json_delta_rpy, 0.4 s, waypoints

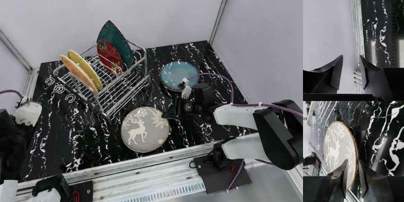R 235 -137 62, 49 72 -49, 22 -65 -73, 19. L 186 412 200, 72 43 -54, -7 -74 -67, 36. Camera -120 2 716, 56 -11 -82, -20 -98 0

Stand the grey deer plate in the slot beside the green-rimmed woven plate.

{"right": {"position": {"x": -2.3, "y": 2.8, "z": -3.1}, "rotation": {"roll": 0.0, "pitch": 0.6, "yaw": 0.1}, "grip": 0.21}, "left": {"position": {"x": 0.1, "y": -0.2, "z": 0.0}, "rotation": {"roll": -0.1, "pitch": 0.0, "yaw": -0.1}}}
